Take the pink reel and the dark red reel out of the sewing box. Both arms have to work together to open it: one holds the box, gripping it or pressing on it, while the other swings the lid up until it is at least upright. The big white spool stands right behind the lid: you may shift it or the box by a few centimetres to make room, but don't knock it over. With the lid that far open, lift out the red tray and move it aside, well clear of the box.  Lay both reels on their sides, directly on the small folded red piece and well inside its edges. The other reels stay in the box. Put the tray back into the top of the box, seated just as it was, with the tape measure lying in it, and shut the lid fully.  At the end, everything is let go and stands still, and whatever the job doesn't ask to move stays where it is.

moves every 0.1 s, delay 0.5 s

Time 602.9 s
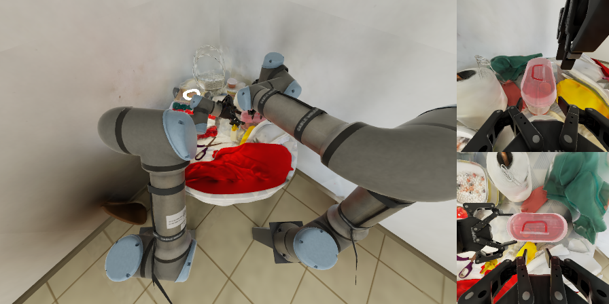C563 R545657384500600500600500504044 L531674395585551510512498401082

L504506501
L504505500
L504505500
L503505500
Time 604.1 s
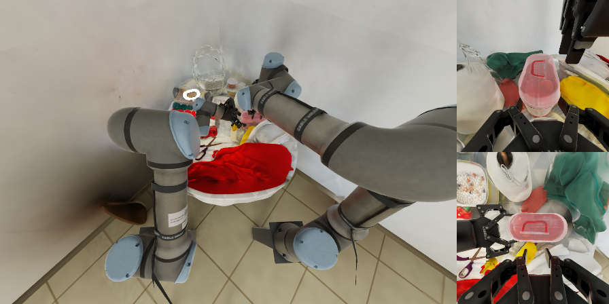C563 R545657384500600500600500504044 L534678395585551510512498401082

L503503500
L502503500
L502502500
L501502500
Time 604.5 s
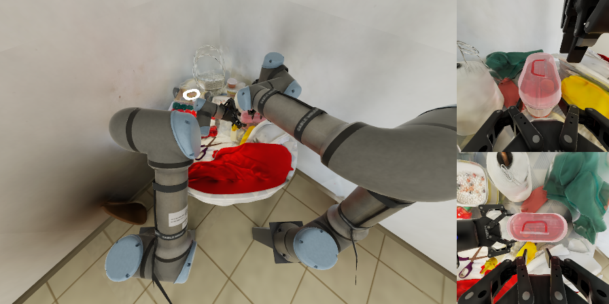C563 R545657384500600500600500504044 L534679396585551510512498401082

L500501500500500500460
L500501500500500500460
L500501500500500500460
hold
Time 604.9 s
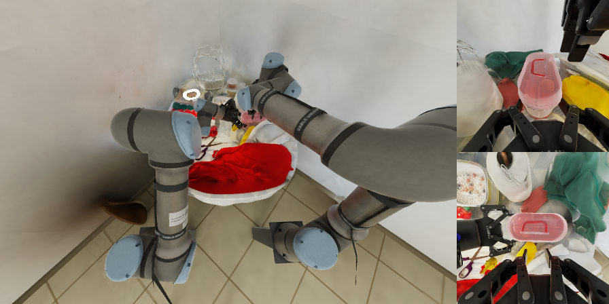C563 R545657384500600500600500504044 L535680396585551510512498401082

L500500500500500500460
L500500500500500500460
L500500500500500500460
hold
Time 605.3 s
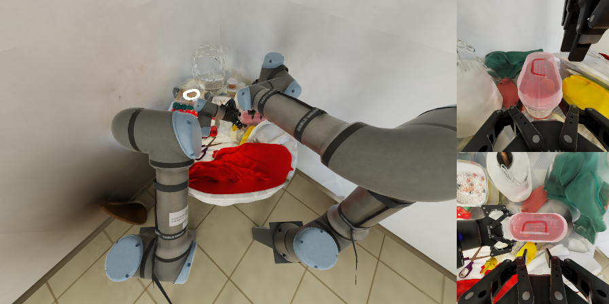C563 R545657384500600500600500504044 L535680396585551510512498401078

hold
hold
hold
hold
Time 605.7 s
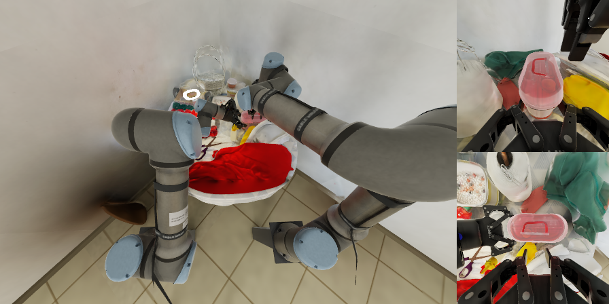C563 R545657384500600500600500504044 L535680396585551510512498401076

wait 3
R500506500
R500512499
R500518498
R501522497
R501524496
R500521497
R500521498
R500522499
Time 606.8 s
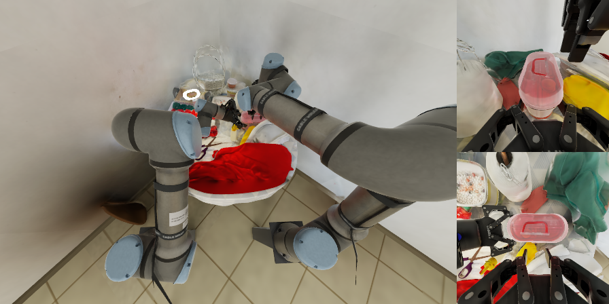C563 R545658384500600500600500504044 L535680396585551510512498401076

R500523499
R500524499
R499520499
R499515499
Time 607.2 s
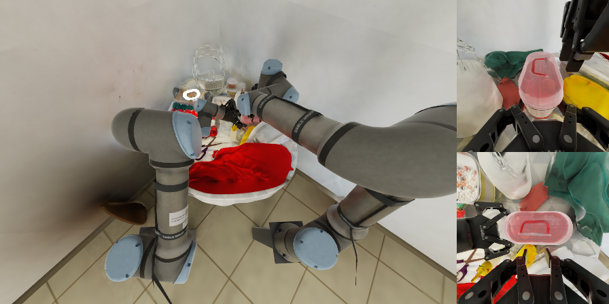C563 R545664383500600500600500504044 L535680396585551510512498401076

R499509499
R499505500500500500460
R499503500500500500460
R499502500500500500460
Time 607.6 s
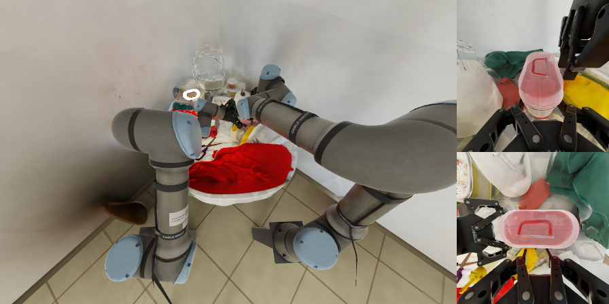C563 R546669383500600500600500504044 L535680396585551510512498401076

hold
R500500500500500500471
R500500500500500500476
R500499500500500500477
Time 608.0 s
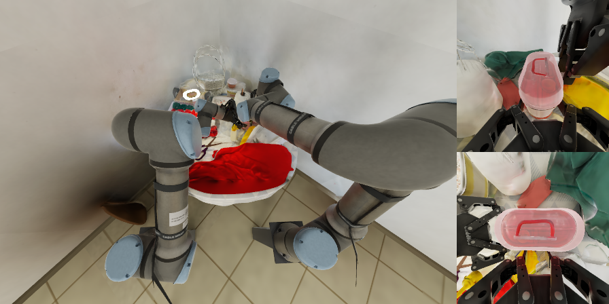C563 R545671383500600500600500504044 L535680396585551510512498401076

R500499500500500500477
hold
hold
hold
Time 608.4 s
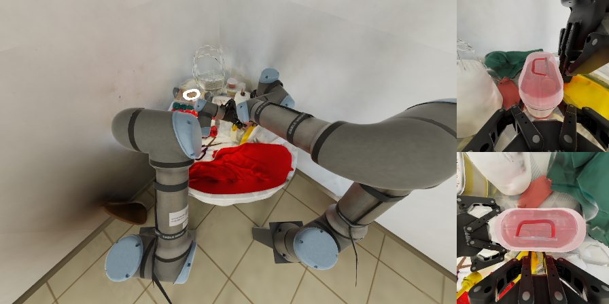C563 R545672383500600500600500504024 L535680396585551510512498401076

hold
R500496500
R500492501
R499485503
R499479504
R498472508
R498467512
R497465517
R498463522
R498464526
R498466530
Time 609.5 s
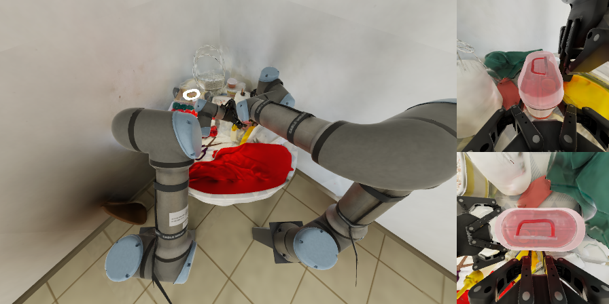C563 R545669383501600499600499503024 L535680395585551510512498401076

R499473529
R499478528
R499482526
R500487521
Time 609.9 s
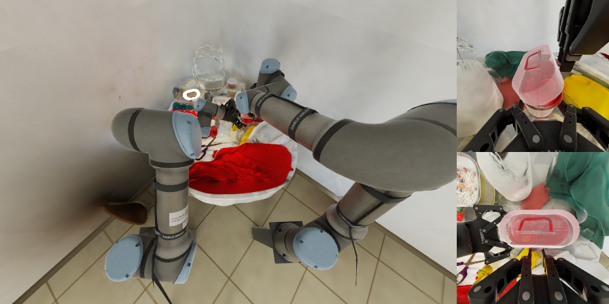C563 R544661387501600500600499504024 L535680396585551510513498401076

R500490521
R500492521
R501492523
R501494520
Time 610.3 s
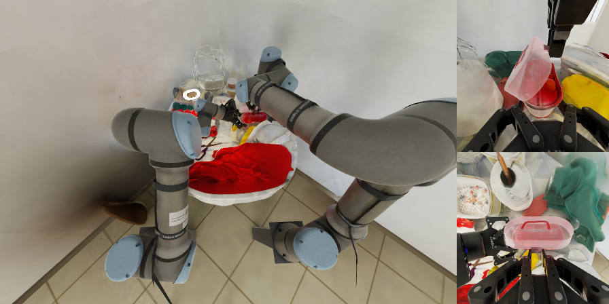C563 R544655393500600500600500504024 L535680396585551510513498401075

R501495520
R501497521
R501498521
R501498518
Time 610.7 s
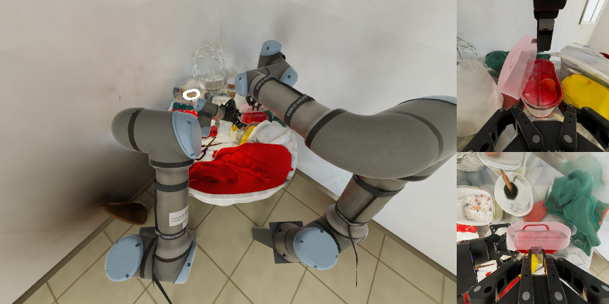C563 R544653398500600500600500504024 L535680396585551510513498401075

R501500517
R502500517
R502501516
R502501514
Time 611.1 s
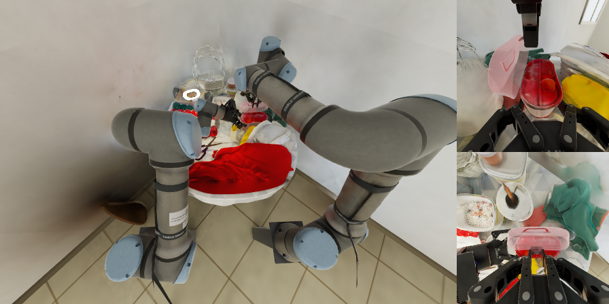C563 R543652402500600500600500504024 L535680396585551510513498401075

R501502512
R501502511
R501501508500500500517
R501501505500500500517
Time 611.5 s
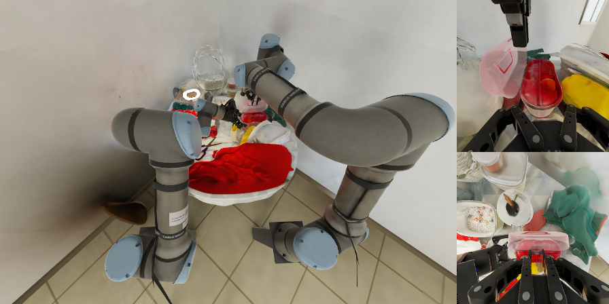C563 R543652407500600500600500504024 L535680396585551510512498401075

R501500503500500500517
R501499501499500500517
R501499501500500500511
R501498501 L498501501
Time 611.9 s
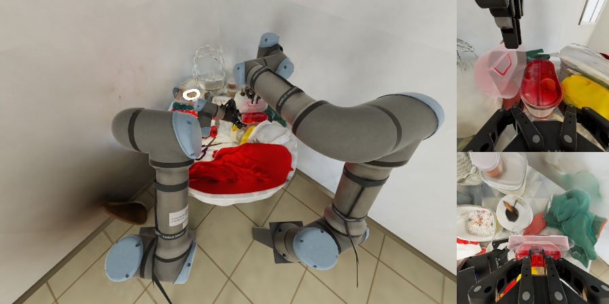C563 R543653410500600500600500504023 L535680396585551510512498401075

R502498501 L498501501
R502498501 L498501501
R501499500
hold
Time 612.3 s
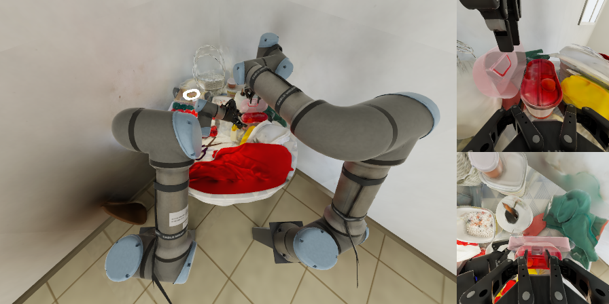C563 R543653411500600500600500504040 L535680395586551509512498401075

hold
hold
R500487494
R501475488
R500477488
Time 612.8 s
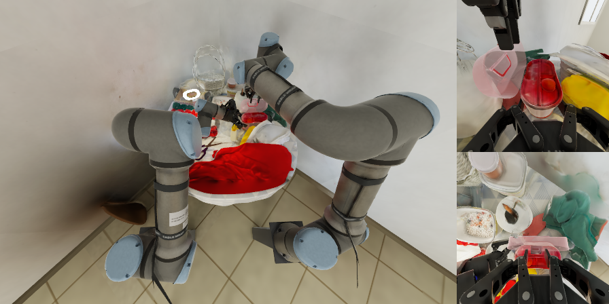C563 R544653411500600500600500504040 L535680396585551510512498401075

R500482490
R499489493
R499495496
R499498498
hold
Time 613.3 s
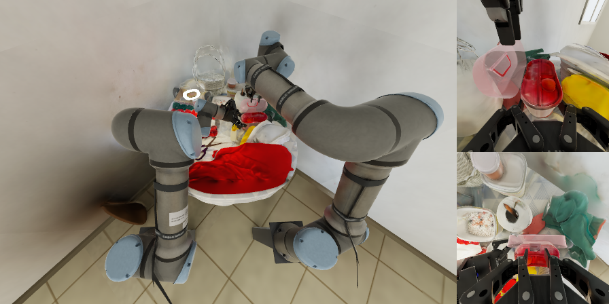C563 R544650409500600500600500503040 L535680396585551510512498401075

hold
hold
hold
R500501500500501500500
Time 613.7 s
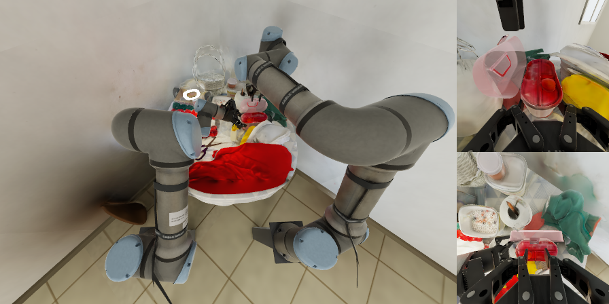C563 R544647408500600500600500503040 L535680396585551510512498401075

R500502499500504500500
R500503498500507500500
R500504496500512500500
R500505493500517500500
R500506491500522500500
R500507489500527500500
R500509487500531500500
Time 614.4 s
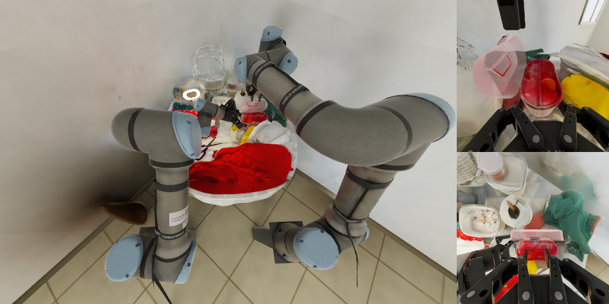C563 R544647408500600500600500502040 L535680396585551510512498401075

R501510485500534500500
R501511484500537501500
R501512482500540501500
R501512481500542501500
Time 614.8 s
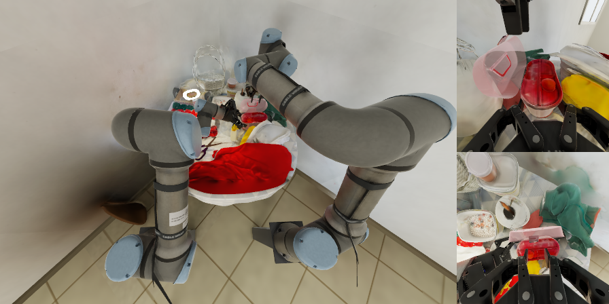C563 R544649406501600500599499487040 L535680396585551510512498401075

R501513480500543500500
R502513479500544500500
R502513479500544500500
R502513479501543500500
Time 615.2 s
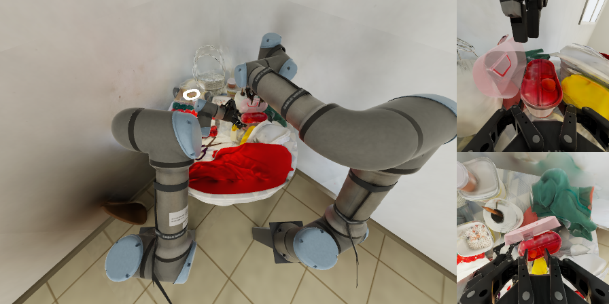C563 R544651403500600500593499462040 L535680396585551510512498401075

R503513479501542500500
R503512480501541500500
R503512481500539500500
R503511482500536500500
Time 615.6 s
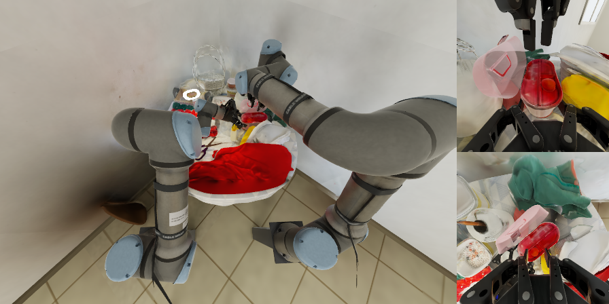C563 R544654398500600499574500432040 L535680396585551510512498401075

R502510483500533500500
R502509485500529500500
R502507487500525500500
R501506490500520500500
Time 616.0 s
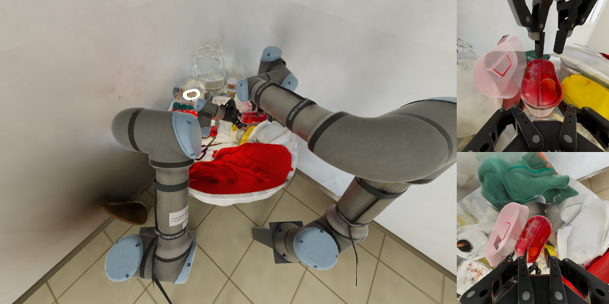C563 R545657393500600500545500411040 L535680396585551510512498401075

R501504493500514500500
R501502495500509500500
R500501497500505500500
hold
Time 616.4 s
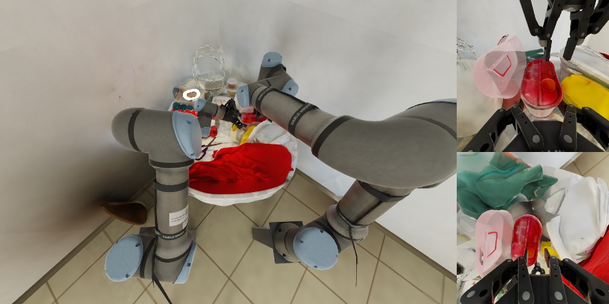C563 R546660388500600500516500401040 L535680396585551510512498401075

hold
hold
hold
hold
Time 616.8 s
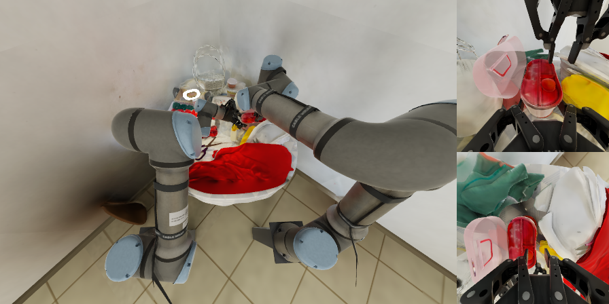C563 R546661387500600499504499400040 L535680396585551510512498401075

R500505501500499500482
R500512502500498500482
R501517503500497500482
R501522503500497500490
